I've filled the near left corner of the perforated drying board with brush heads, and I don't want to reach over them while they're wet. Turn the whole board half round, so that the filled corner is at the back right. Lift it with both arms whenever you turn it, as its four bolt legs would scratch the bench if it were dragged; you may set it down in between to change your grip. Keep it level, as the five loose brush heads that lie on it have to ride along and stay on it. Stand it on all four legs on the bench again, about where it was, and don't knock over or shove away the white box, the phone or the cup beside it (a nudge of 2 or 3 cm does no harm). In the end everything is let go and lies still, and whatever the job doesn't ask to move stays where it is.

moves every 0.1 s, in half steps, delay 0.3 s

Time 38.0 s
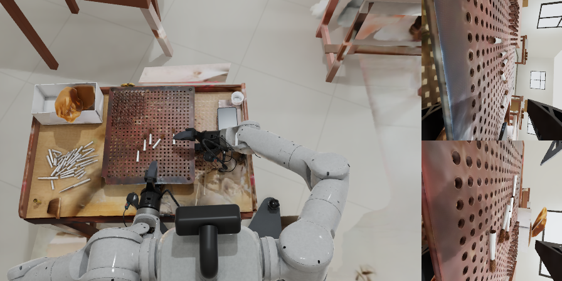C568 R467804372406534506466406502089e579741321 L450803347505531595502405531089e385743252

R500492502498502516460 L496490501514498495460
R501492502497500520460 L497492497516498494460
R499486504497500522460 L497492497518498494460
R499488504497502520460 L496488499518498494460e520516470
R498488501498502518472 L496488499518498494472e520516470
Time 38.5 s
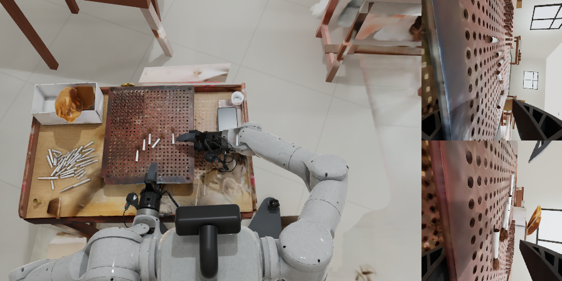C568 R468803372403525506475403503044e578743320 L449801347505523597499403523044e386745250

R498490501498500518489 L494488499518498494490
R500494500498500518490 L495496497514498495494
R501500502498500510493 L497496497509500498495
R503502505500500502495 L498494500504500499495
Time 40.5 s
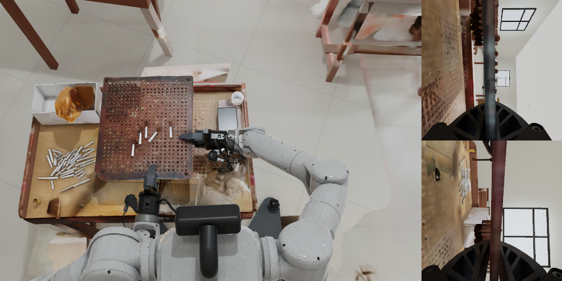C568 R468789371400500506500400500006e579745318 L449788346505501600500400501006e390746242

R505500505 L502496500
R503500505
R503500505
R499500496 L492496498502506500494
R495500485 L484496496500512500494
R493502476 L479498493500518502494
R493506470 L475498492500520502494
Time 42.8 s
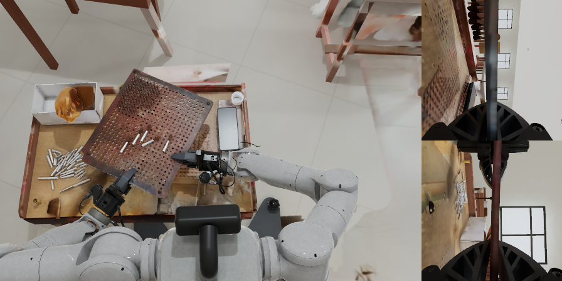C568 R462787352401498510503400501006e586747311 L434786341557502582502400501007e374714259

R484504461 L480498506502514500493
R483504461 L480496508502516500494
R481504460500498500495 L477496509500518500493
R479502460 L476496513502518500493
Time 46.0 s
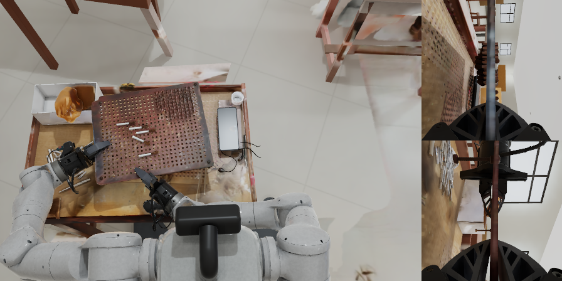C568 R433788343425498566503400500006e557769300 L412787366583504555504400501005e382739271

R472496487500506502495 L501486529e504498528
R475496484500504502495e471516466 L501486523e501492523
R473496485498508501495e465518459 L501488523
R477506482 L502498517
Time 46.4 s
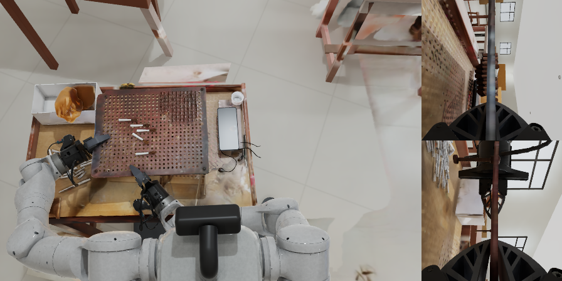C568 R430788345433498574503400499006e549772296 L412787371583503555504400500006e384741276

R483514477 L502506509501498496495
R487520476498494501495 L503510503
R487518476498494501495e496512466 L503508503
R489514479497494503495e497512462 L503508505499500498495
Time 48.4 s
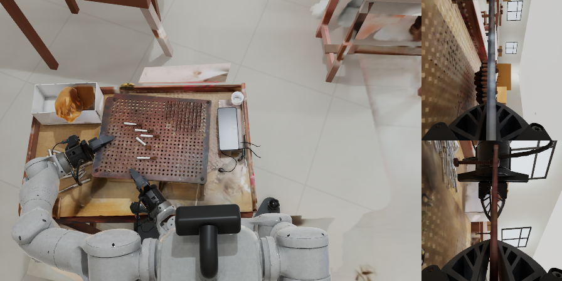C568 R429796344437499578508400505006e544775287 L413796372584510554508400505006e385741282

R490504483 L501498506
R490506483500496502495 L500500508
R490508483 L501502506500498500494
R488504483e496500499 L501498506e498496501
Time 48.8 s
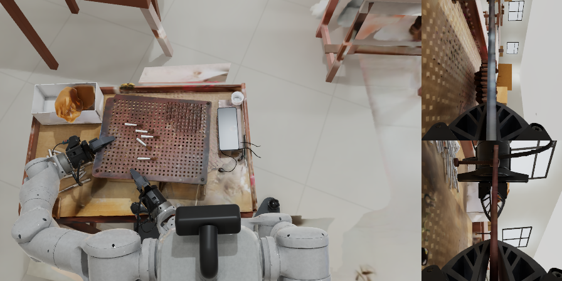C568 R429797344437499578508400505006e544775287 L413796372584510554508401506006e385741282

R488502483497496503495 L499498506
R487504485497496503495 L500498508
R489502485 L500498508499498498495
R490500483 L501496506
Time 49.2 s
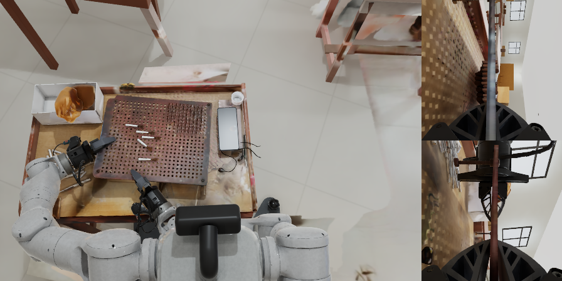C568 R430799344437498578509401505006e544775287 L413798372584512554510401506006e385741283

R488500483 L499496506
R488500483 L499496506
R488500483 L499496506
R490500483 L499496506
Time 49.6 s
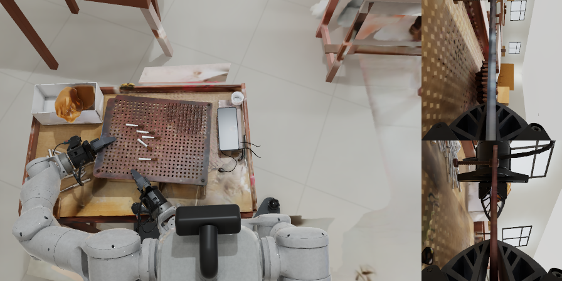C568 R430799344437498578509401505006e544775287 L414798373584512554510401507006e385741283

R490500483 L499496506
R490500483 L499496506
R490500483 L499496506
R492506492494494492540 L500504502498498501540
R496510501489494485540 L499510498494498507540
R499506506490496483540 L497522493491498512540
R496508501488498481540 L495526495489498514540
R493508496489498479540 L493526494488498516540
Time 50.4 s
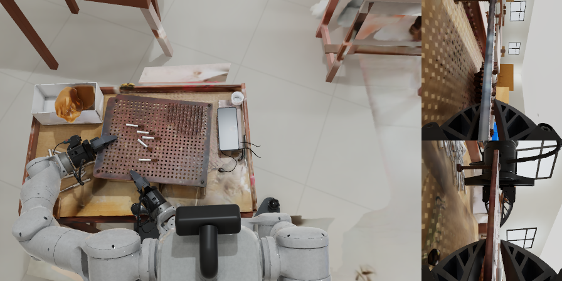C568 R429801344436506576504401510036e544774289 L414798373583514554511401507036e385740282

R491506496491496479525e496492518 L493524494490498516525
R489506495490496481508e494496509 L493524494490498514508
R492508498488498483500 L496526493489500512500
R494502499493498488500 L496522493491500510500e493482503
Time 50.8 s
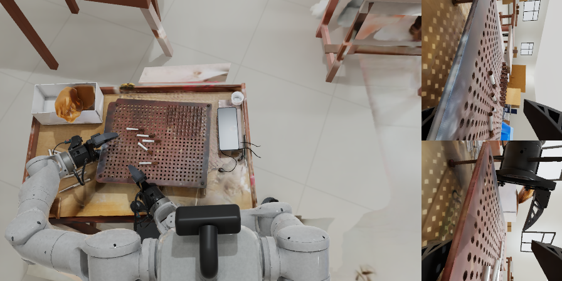C568 R428803345437522574488402519088e545772295 L414802373581525553521403513088e382737280

R493500496496498491500 L495518495492498508500e493480504
R503502488496496493500e508504492 L484514488491500510500
R510494486497492495500e524508485 L476506482492500508500
R520500484493492496500 L470504479492498508500
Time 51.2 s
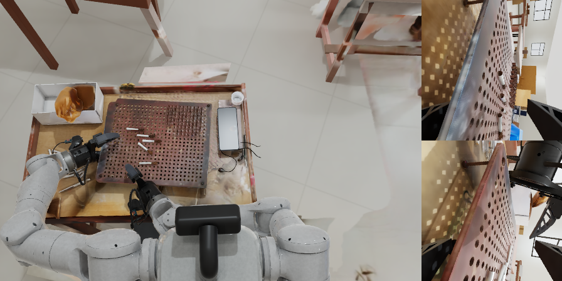C568 R428805345439534572478406526088e545771298 L414804372579532552527405517089e381734279

R513498491497496497500 L479508483492498506500
R513498489497494497500 L477510482492500506500
R516498483497492495500e529504488 L476508480492500506500
R523498483497490495500e534506486 L470504479494498507500
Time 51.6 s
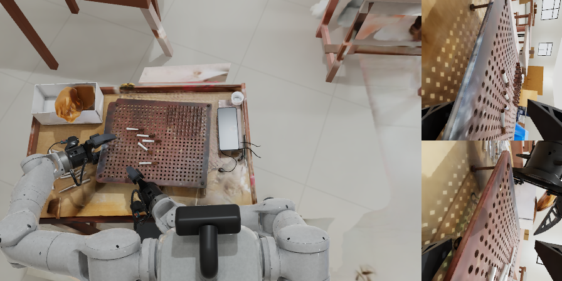C568 R430804343437537568475407527088e548771297 L410803370577537552531407519089e379730277

R523500481495492497500 L471506477492498506500
R525498483495492495500 L469508476492498506500
R521496482497490495500 L469508476492500506500
R514498485499492496500e523500491 L478508480493500504500
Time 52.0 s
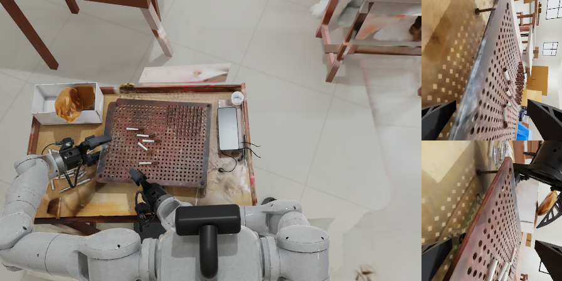C568 R433803339434540563471408528088e553771296 L406802367576540551534408521089e377727276

R516502483499492498500e524502485 L477508482495498503500
R523498483498492500500 L474506479
R528498484500492498500 L471508475
R525496481500492498500 L469508476495498503500
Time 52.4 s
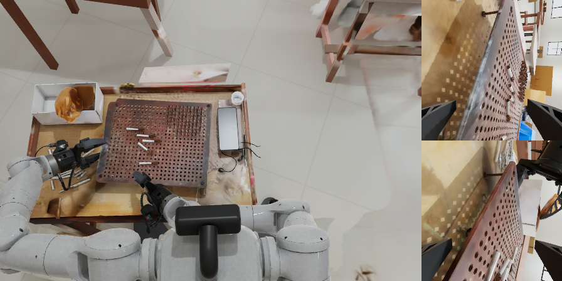C568 R436802336431543559467410528088e559771296 L402801365576542550536409522089e376725274

R524498479499490498500 L469508476495498503500
R525498479498490500500 L469508476495498503500e496484501
R522500485500492500500 L473510477495498503500e498486501
R541476481503484503500 L459482472497494503500
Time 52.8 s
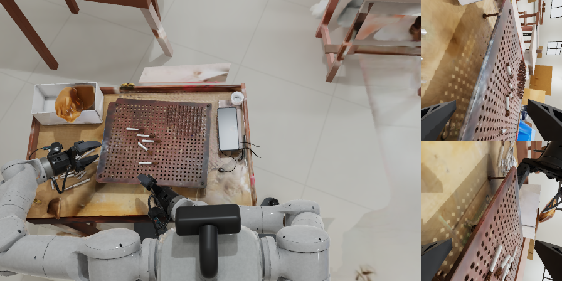C568 R441801333428543554466410526088e567769296 L398799362576542550536409522089e376723273

R561452477505474505500 L447460456497492503500
R560430492508478508500 L453442456495490503500
R547416503509486513500 L468430470495488503500
R530422503505490512500 L478436478495490503500
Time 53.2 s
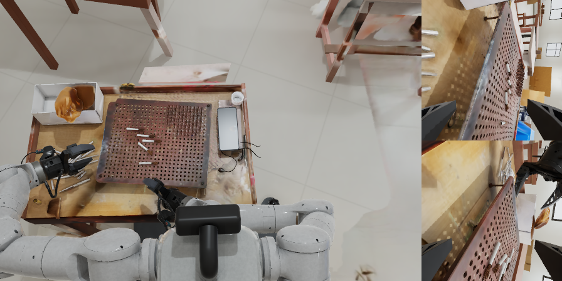C568 R449796329420540545465408520088e577764296 L392794356575542552535409522089e374716270

R522434503504492507500 L481446483495492503500
R510462500503496503500 L490474489496496501500
R504490501 L491496494
Re500494508 L495508497
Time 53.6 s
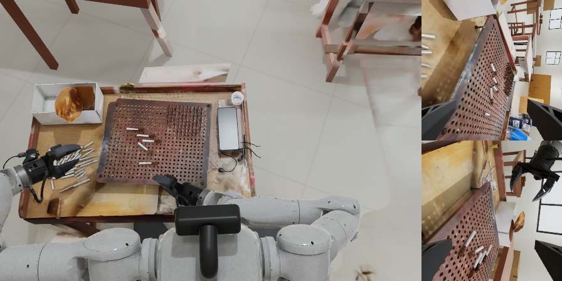C568 R456780329414532540471405514088e589757296 L388780352571542556534409526089e373705263

Re500494508 L495510497
R500504498 L495510497
R501506496 L493510496
R500504498 L495508497
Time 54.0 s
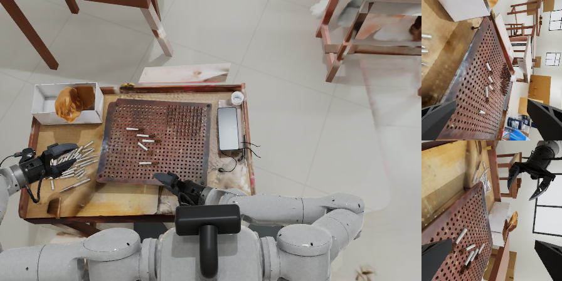C568 R456778330413531540472405513088e590755297 L388778352571542556534409526089e373703261

L497506497
L499504498
hold
hold
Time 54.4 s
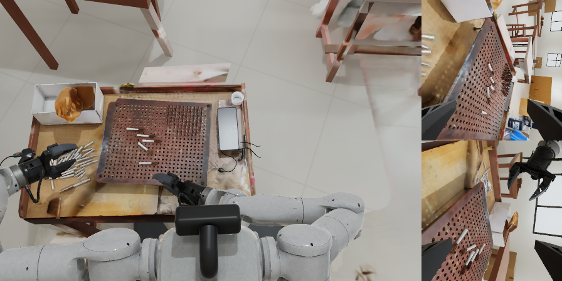C568 R456779330414531540472405513088e590755298 L387779352571543556534410527089e373703261

hold
hold
hold
hold
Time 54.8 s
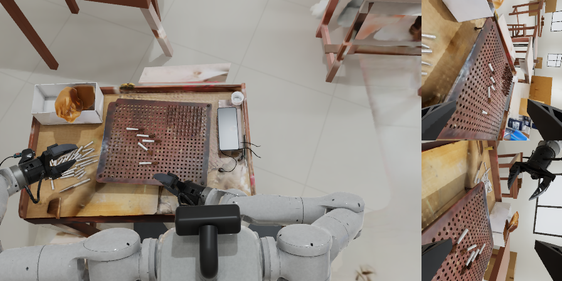C568 R456779330414531540471405513088e590755298 L387779352571543556534410527089e373703261

hold
hold
hold
hold
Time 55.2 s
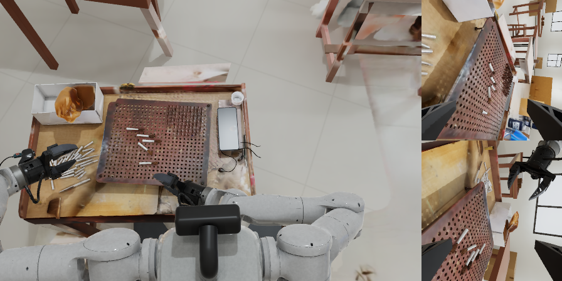C568 R456779330414531540471405513088e590755298 L387779352571544556534410527089e373703261

hold
hold
hold
hold
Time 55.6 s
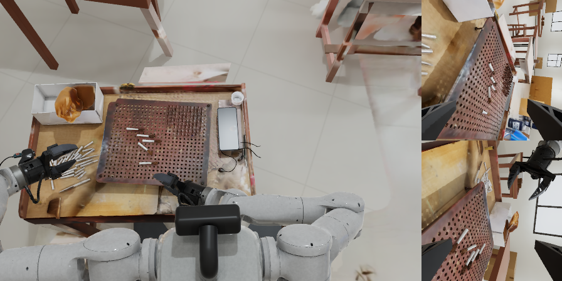C568 R456779330414531540471405513088e590755298 L387779352571544556534410527089e373703261

done
